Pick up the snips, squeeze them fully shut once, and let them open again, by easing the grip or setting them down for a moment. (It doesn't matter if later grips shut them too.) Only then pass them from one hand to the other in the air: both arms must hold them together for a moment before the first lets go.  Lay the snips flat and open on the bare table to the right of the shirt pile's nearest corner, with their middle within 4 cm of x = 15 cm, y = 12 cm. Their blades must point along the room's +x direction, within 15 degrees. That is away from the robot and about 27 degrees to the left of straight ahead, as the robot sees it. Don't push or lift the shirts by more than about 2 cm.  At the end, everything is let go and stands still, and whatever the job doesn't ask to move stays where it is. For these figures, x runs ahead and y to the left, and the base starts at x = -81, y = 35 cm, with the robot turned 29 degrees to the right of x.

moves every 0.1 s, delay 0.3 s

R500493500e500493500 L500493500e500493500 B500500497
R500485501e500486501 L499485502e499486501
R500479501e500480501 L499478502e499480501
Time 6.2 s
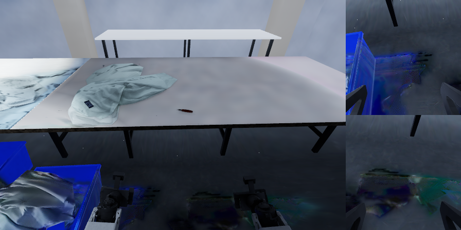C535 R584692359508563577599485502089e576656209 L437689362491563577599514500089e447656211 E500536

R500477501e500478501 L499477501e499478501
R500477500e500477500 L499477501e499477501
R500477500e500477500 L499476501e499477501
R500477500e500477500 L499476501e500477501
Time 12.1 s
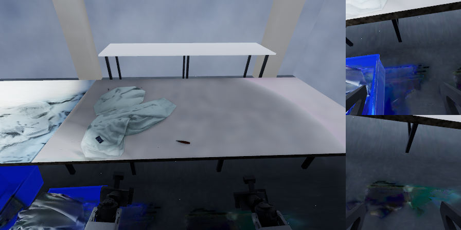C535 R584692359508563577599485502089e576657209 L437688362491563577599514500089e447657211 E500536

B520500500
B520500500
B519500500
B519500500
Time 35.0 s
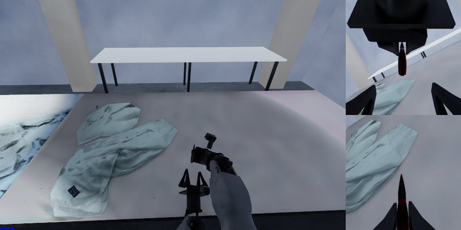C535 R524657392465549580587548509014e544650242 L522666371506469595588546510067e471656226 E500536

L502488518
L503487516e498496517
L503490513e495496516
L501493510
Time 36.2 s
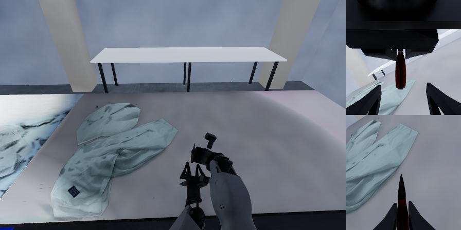C535 R524657392465549580587548509014e544650242 L522665380504472596588547509054e471654234 E500536

R499498500 L500497502500500501488
L500497502500500501491
L500497502500500501491
L500497502500500500491
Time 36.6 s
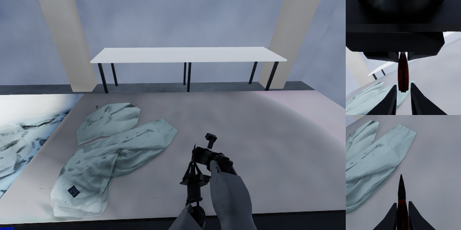C535 R525657392466549580588547509014e544650242 L522664381504472596588546510017e470654236 E500536

L500498502
L501498501
L501498501
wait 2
R499500500500500500532
R499500500500500500532
R500499500500500500524
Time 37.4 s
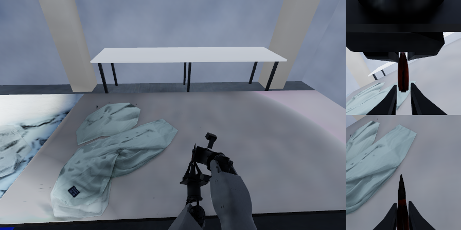C535 R525657392466549580588547509014e544650242 L522664381504472596588547510017e470654236 E500536

R502499500500500500505 L499498499
L499498499
hold
hold
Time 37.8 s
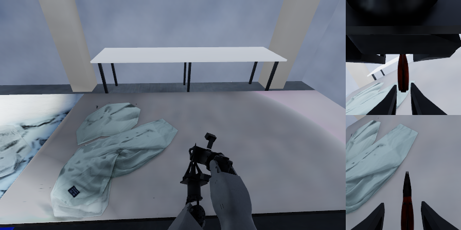C535 R524657392465549580588547510044e544650242 L523664382505473596588547509017e470654236 E500536

R505491501 L492506494499499500490
R508484501 L485512489499499499490
R514472501e520501506 L467517484494495493490
R519463501e526501509 L452523479489490488490
R525459503 L448523475487488487490
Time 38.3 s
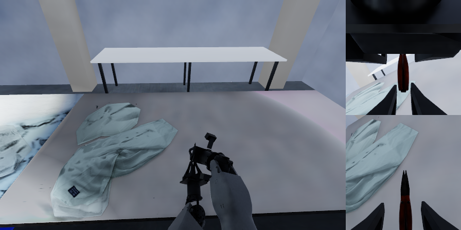C535 R524656391464550579588547510044e545650242 L522664382504472596588547510017e470654235 E500536

R526459504 L452519475488489487490
R516467502e518497511 L453515478489490486490
R508473501e527499509 L453515479489490486490
R505485501 L451516480488489486490
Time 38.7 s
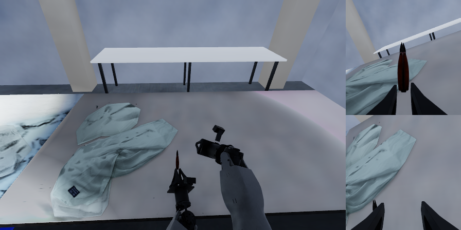C535 R533644392465550579588547509044e552650245 L502671375487487598593534517017e467656224 E500536

R511495502 L453516480488489486490e495500478
R504499501e519500501 L456517480488489486490e494499482
R498499499e523500501 L454518482489489487490
R500497500 L452522483489489487490
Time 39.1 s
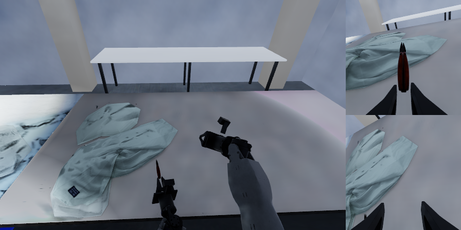C535 R536635392464548580587548510044e558650248 L481679368470508595594518528017e467657213 E500536

R510498503 L455526483488489487490
R500498501e523498503 L471526486491492489490
R494498499e530498503 L482526490494494491490e496499499
L490524494497498495490e489499501
